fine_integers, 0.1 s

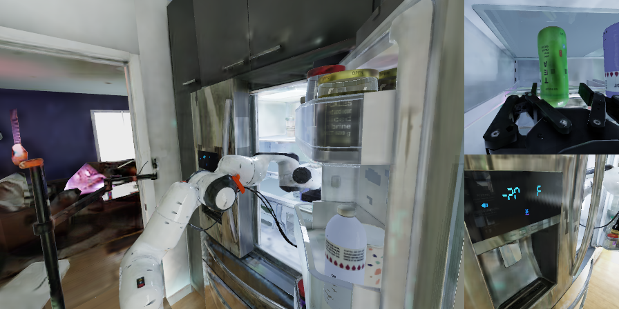R 896 -110 328, 92 12 -37, -12 99 2, 75. Camera -75 -583 661, 59 79 -15, 80 -60 -4
89631,-10964,32838,-1068,19428,999,7534

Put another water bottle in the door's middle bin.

85738,-7638,32595,-1778,19549,1231,7562
